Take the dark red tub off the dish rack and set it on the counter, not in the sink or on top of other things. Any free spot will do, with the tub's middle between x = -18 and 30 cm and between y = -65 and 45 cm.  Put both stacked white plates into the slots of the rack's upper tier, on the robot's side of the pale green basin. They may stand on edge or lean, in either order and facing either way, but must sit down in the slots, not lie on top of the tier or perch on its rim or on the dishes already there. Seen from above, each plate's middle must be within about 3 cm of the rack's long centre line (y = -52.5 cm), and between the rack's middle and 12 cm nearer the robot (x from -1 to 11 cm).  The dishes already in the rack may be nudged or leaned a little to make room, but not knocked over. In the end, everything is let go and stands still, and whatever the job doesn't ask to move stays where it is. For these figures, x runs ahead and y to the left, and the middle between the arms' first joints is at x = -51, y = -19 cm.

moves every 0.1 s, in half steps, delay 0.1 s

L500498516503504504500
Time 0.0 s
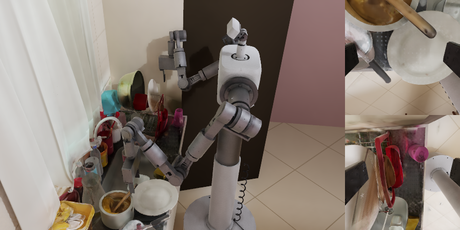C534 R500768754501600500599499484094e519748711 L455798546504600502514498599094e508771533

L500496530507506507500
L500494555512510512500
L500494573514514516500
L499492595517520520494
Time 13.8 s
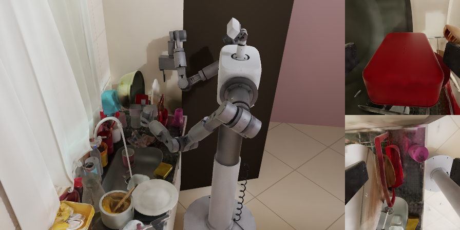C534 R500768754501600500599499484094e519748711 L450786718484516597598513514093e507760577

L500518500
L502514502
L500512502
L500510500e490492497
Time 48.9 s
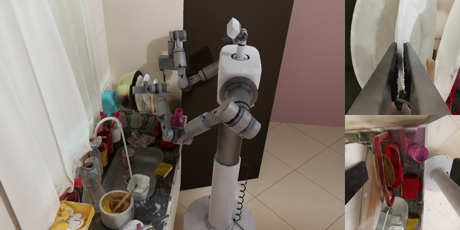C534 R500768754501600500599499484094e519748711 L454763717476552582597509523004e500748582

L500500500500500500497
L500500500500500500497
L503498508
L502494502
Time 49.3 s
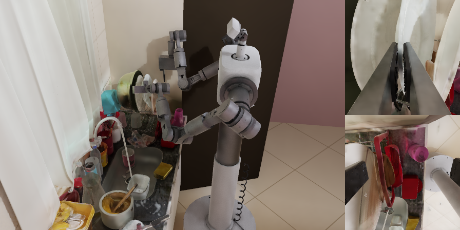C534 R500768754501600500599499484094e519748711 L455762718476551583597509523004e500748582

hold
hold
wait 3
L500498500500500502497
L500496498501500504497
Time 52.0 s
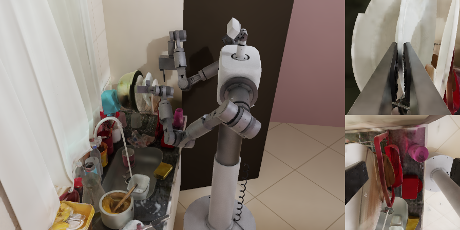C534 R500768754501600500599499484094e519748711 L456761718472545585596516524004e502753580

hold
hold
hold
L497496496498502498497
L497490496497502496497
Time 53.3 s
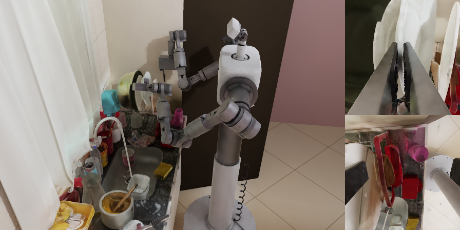C534 R500768754501600500599499484094e519748711 L454756713471546584595520522004e499750578

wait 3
L502502500
L502504502
L500504502
L500504502
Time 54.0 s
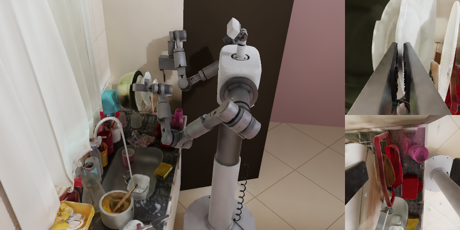C534 R500768754501600500599499484094e519748711 L454756714471546584596520522004e499751578

L501504504
L500504502
L500504502
hold
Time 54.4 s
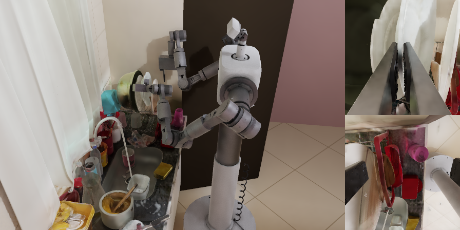C534 R500768754501600500599499484094e519748711 L454757714471546584596519522004e499751578

L500502502
L503502504
L503504504
L500504502
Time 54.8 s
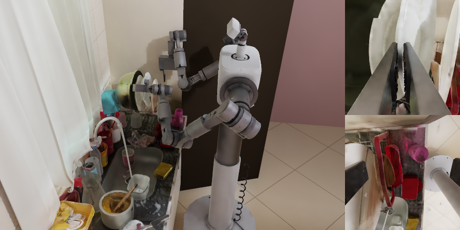C534 R500768754501600500599499484094e519748711 L454757715471546584596520522004e500751578

L500504502
L500506502
L500506502
L500504502
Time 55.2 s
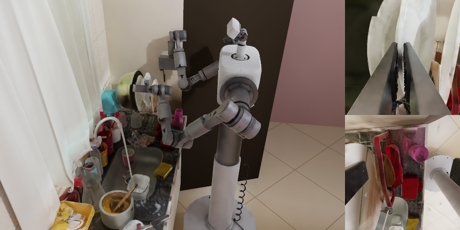C534 R500768754501600500599499484094e519748711 L454759715471546584595520522004e500751578

L503502504
L503502504e509506507
L500504502
L500504502
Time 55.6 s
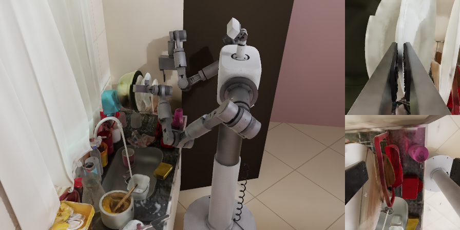C534 R500768754501600500599499484094e519748711 L454759715471546584595520522004e501752579

L500504502
L503504504
L500506502
L500504502
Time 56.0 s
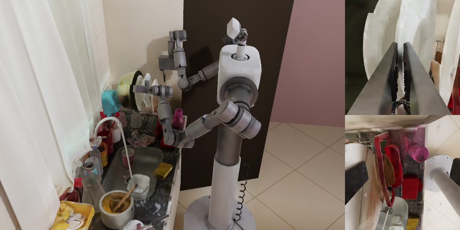C534 R500768754501600500599499484094e519748711 L454760716471546584595520522004e501752579

L502504502
L500504502500500498497
L500504502
L500504502
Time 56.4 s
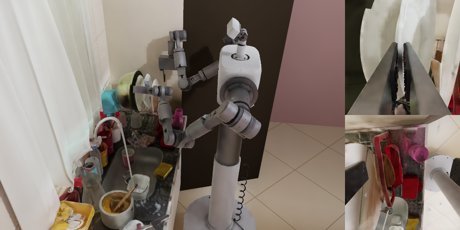C534 R500768754501600500599499484094e519748711 L454761716471546584596519522004e502753580

L500504502
L500504502
L500504502
hold
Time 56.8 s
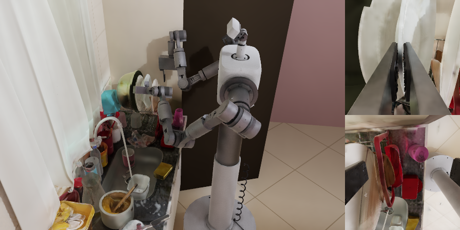C534 R500768754501600500599499484094e519748711 L454762716471546584596519522004e502753580

L502504502500500498497
L502504502
L500504500
L500504500498500498497
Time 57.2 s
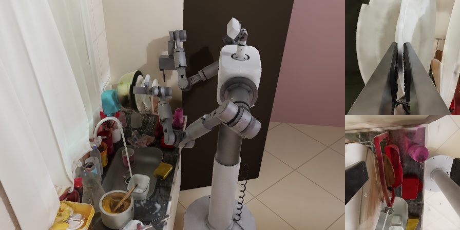C534 R500768754501600500599499484094e519748711 L454763716471547584596519522004e502753580

L500504502
L500504502
L500506502500500498497
L500504500
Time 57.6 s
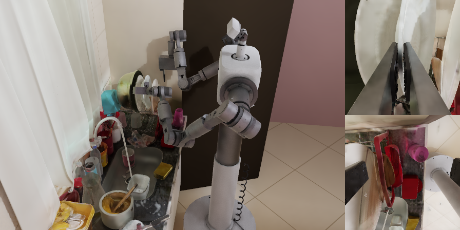C534 R500768754501600500599499484094e519748711 L454764716472548583596519522004e502752580

L500504500
L500504502
L500504502499500496497
L500504500
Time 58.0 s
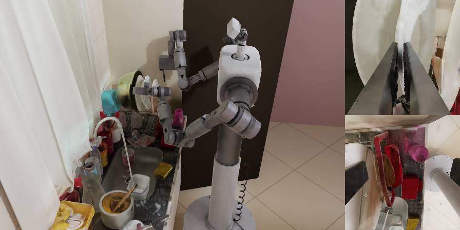C534 R500768754501600500599499484094e519748711 L453765716472548583596518522004e502752580

L500504500
L500506502
L502506502
L500502502500500498497
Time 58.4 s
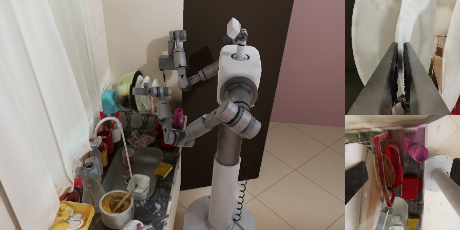C534 R500768754501600500599499484094e519748711 L453765716472549583596517522004e502752580

L500504500
L500506500499500496497
L500504502
L502504502
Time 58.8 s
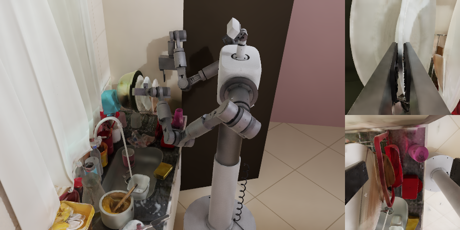C534 R500768754501600500599499484094e519748711 L453766716473549583596516522004e501752581

L502504502499500496497
L500506500
L500506500
L502504502
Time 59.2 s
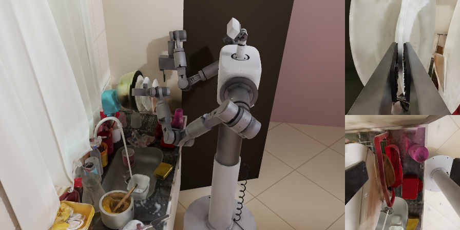C534 R500768754501600500599499484094e519748711 L452767716473550582596515522004e501751581

L502504502499500496497
L502504502
L502506500
L502506500499498496497
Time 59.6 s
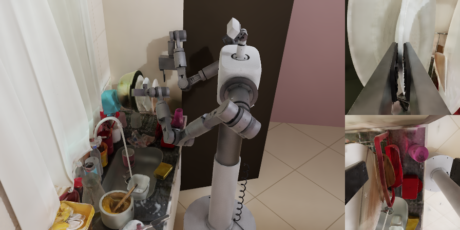C534 R500768754501600500599499484094e519748711 L452768716474550582597514522004e501751581

L500506502
L500506502499500496497
L502504502
L502504502
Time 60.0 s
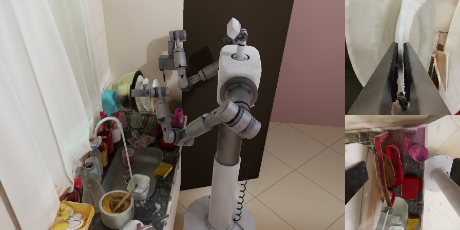C534 R500768754501600500599499484094e519748711 L452769716474551582597513522004e501751581

L502504500499500496497
L502504500
L500506502499500494497
L500506502
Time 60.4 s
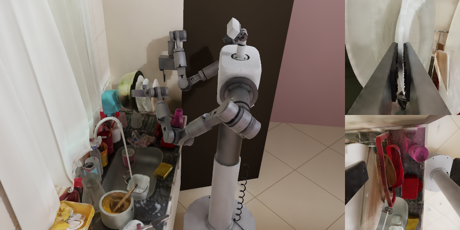C534 R500768754501600500599499484094e519748711 L452770716476553581597511522004e501750581

hold
L502504502499500496497
L502506502
hold
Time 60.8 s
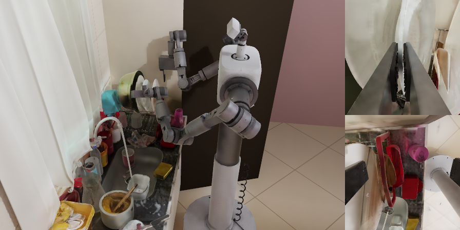C534 R500768754501600500599499484094e519748711 L452772717477554581597510522004e500750582

L500502500
L500504500499500496497
L500504502
L500504502499500496497
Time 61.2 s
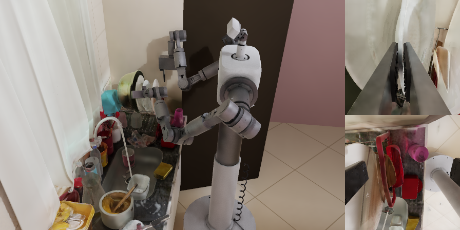C534 R500768754501600500599499484094e519748711 L452772717478554581597508521004e500749582

hold
L500502502501500496497
L500504502
L500504502
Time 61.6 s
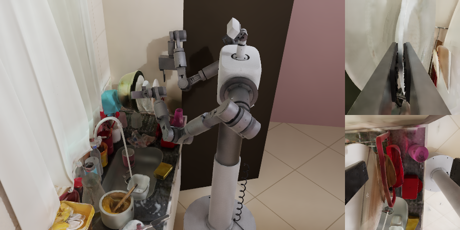C534 R500768754501600500599499484094e519748711 L452773717479555581598506521004e500748582

L500502502500500498497
L500502500499500496497
L500504500
L500504502499500496497
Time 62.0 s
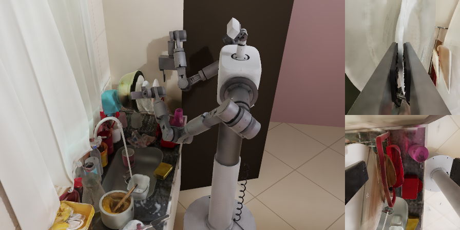C534 R500768754501600500599499484094e519748711 L452774717480555581598505521004e500748582

L500504502
L500504500497500496497
L500504500
L502504502
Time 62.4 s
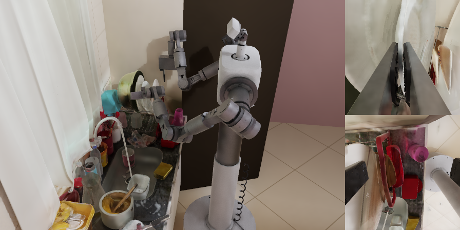C534 R500768754501600500599499484094e519748711 L452775717481556580598503521004e499747583

L502506502
L500504500499500496497e491492495
L498504500e489490495
L498504498
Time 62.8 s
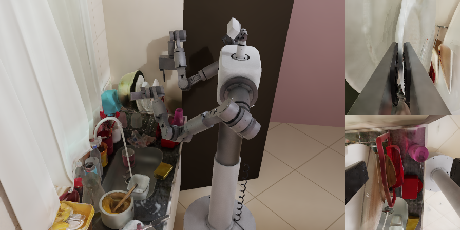C534 R500768754501600500599499484094e519748711 L451775717482557580598501522004e499746583

L500504500500500498497
L498506500499500496497
L498506500
L500504500
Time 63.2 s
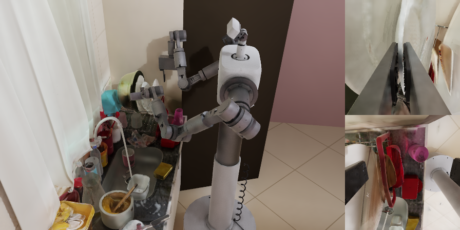C534 R500768754501600500599499484094e519748711 L451776717483557580598499522004e498745583

L500504500498500498497
L500506500497500496497
L500504500
L498504500499500496497
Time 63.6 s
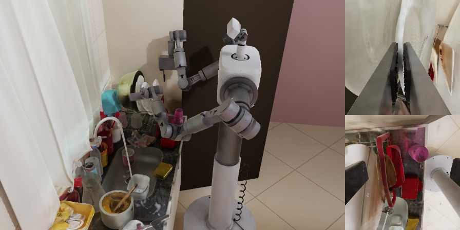C534 R500768754501600500599499484094e519748711 L451777717484558580598497522004e498744584

L498506500
L500506500
L500504500500502498497
L498504500e492490499
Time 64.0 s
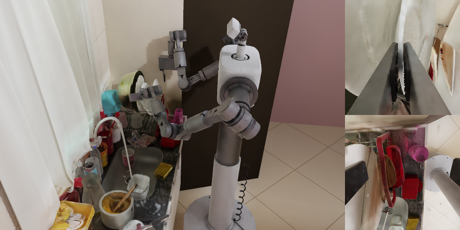C534 R500768754501600500599499484094e519748711 L451778717485558580598496521004e498744584

hold
hold
hold
hold
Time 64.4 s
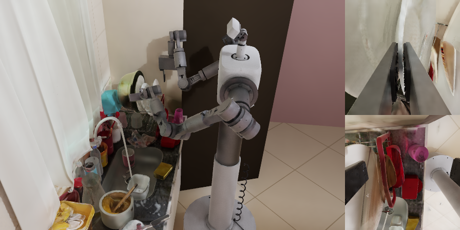C534 R500768754501600500599499484094e519748711 L451778718486559580598496521004e497743584

L500500500500500498519
L500500500500500500519
L500500498500500500508
hold
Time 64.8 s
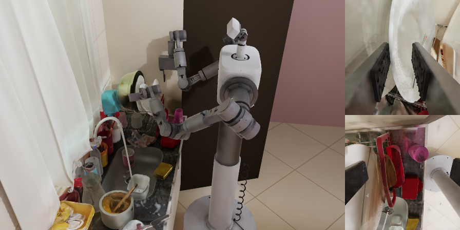C534 R500768754501600500599499484094e519748711 L451777718486558580598495521022e497742584

hold
hold
L501498496
L503494492
L504488483
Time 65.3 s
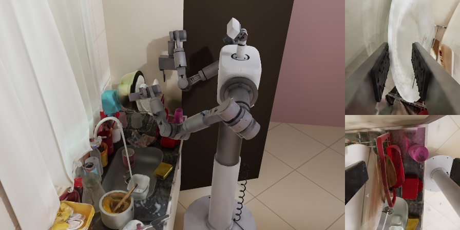C534 R500768754501600500599499484094e519748711 L451776717486558580598495521022e496743583

L503484477
L504480469
L505478461
L508472440502498498507
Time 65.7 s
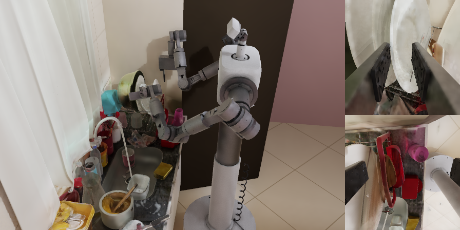C534 R500768754501600500599499484094e519748711 L452771711486558581598495521022e494745576

L509466422503498495507
L508466410505500495511
L509464408505500495508
L509470418505498495508e505532439
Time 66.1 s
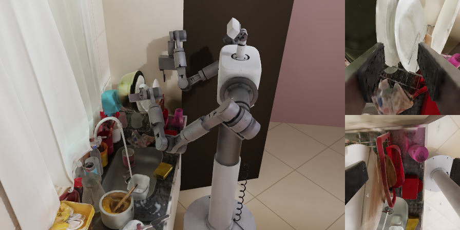C534 R500768754501600500599499484094e519748711 L454764694487555582597491521037e493751563

L506474430506498497505e509530452
L507482451
L505488463502500498500
L501496482
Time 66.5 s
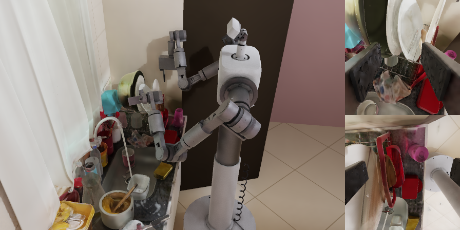C534 R500768754501600500599499484094e519748711 L456759683488553584597489521042e493755554

L501500494
hold
hold
hold
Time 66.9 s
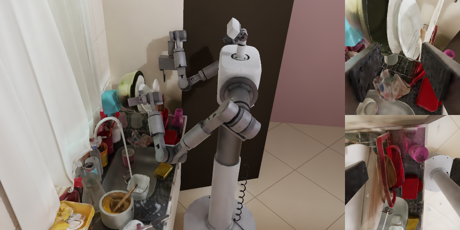C534 R500768754501600500599499484094e519748711 L455759682487553584597489522042e493755552

hold
hold
hold
hold
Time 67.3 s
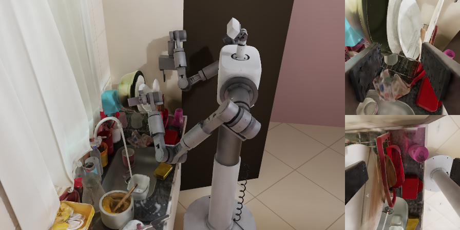C534 R500768754501600500599499484094e519748711 L455759682487553584597489522042e493755552

hold
hold
hold
hold
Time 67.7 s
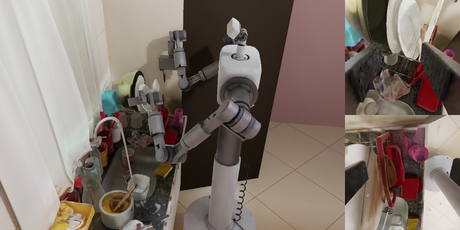C534 R500768754501600500599499484094e519748711 L455759682487553584597489522042e493755552

hold
hold
hold
hold
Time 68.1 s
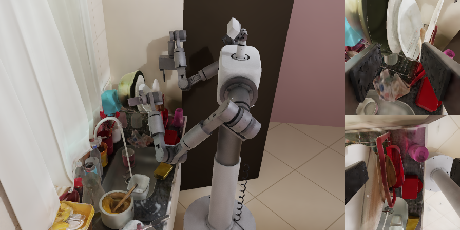C534 R500768754501600500599499484094e519748711 L455759682487553584597489522042e493755552

done
